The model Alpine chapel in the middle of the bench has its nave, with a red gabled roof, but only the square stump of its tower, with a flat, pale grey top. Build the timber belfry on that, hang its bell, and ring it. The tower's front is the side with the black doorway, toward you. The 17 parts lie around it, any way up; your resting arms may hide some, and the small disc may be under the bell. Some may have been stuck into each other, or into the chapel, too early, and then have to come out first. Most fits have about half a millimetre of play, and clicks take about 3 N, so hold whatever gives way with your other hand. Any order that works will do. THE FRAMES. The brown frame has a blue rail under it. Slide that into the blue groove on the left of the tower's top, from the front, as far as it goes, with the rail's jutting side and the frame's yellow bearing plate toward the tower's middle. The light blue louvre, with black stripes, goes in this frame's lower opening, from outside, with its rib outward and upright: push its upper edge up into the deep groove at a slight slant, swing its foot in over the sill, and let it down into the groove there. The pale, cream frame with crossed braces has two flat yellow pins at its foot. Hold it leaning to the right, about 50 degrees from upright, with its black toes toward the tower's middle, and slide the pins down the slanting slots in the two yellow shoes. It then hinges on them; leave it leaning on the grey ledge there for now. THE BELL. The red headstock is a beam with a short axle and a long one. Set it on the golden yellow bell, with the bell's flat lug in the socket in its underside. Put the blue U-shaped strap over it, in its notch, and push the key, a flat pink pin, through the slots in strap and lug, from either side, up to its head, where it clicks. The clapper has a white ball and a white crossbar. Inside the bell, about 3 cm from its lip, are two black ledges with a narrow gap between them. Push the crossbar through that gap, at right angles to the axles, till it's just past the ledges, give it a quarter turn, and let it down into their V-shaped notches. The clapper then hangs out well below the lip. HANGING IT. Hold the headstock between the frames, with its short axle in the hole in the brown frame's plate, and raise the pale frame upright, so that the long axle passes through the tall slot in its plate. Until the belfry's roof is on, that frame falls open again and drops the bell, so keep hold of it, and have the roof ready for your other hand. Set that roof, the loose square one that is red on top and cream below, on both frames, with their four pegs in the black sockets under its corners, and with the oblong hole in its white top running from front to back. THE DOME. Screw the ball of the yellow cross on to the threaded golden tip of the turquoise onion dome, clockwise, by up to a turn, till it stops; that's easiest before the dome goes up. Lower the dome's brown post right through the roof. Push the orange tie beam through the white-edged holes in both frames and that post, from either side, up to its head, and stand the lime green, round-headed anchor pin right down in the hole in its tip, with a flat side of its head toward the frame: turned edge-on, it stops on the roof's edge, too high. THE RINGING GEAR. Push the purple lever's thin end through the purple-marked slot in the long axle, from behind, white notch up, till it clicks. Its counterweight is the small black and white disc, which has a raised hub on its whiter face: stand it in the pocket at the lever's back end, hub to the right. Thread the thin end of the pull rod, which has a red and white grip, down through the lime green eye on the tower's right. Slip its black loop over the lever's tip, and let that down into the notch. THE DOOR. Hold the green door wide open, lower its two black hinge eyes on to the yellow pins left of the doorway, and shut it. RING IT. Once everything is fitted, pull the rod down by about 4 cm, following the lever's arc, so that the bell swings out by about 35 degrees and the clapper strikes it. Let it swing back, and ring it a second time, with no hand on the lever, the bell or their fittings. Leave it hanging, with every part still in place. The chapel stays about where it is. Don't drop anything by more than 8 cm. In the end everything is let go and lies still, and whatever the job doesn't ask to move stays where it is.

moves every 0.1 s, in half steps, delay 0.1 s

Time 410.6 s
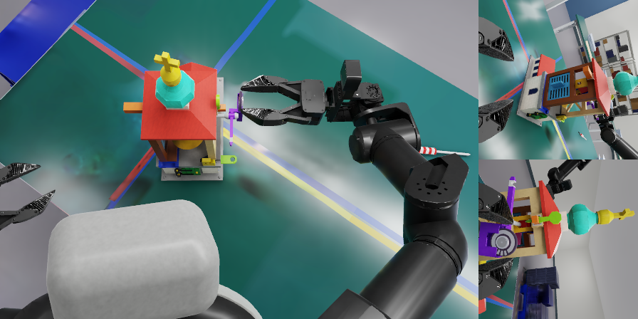C572 R498720352400495503502511599053e572680280 L400729313577531556551523417054e338653220

R498500500
hold
hold
hold
hold
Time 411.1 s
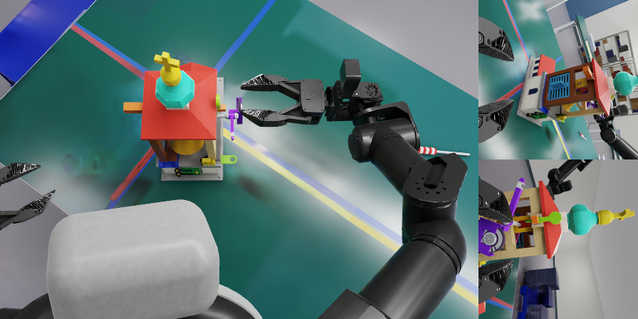C572 R498720352400495503502511599054e571680280 L400729313577531556551523417054e338653220

hold
hold
hold
R530502498500500498500
R559504498
R576508493499504486472
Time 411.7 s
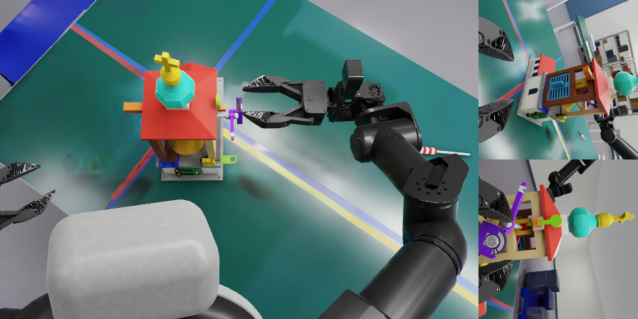C572 R503720351400495502501511599054e574678279 L400729313577531556551523417054e338653220

R570512482499502476472
R563504479501500475478
R558504476501500475492
R562508471499500476500
R560506474500500478500
